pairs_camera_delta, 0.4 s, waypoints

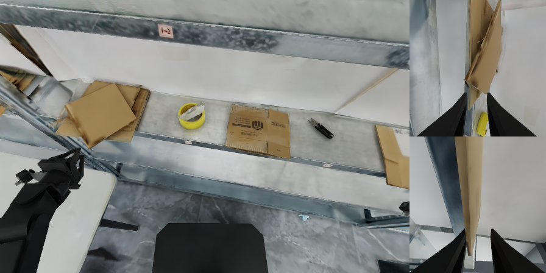R 703 169 539, 44 -78 44, -1 -50 -87, 29. L -382 53 551, 0 -59 81, 1 -81 -59, 25. Base. Camera 565, 0 -49 -87

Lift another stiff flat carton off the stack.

R: position x=-16 y=+34 z=-17 rotation rx=+0.2 ry=+0.5 rz=+2.8 grip=+1 | L: position x=+1 y=+1 z=+1 rotation rx=-0.2 ry=+0.2 rz=-0.2 grip=+1
